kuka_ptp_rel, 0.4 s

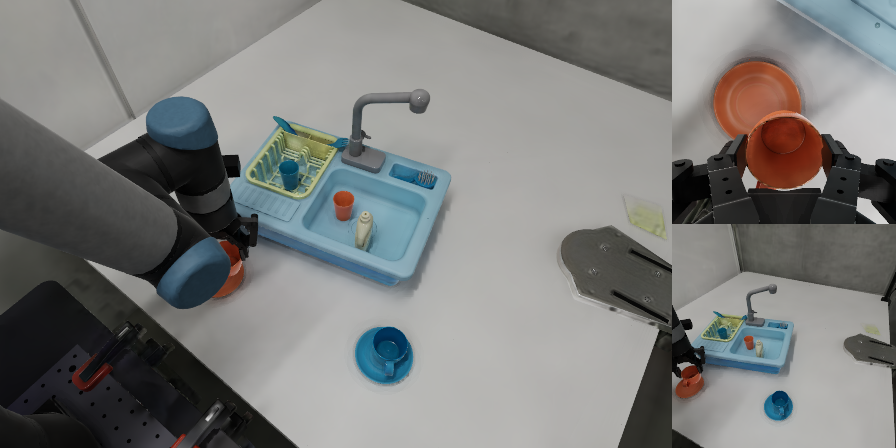R joints -188 -73 142 -157 -90 -51, 376 84 101, -3 1 -100, 68 -73 -2, 52. Camera 171 -317 742, 47 36 -81, 61 -79 0

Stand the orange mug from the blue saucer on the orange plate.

PTP_REL {A1 2.78, A2 0.43, A3 0.53, A4 -1.88, A5 0.28, A6 -0.48}
GRIP(12.4)
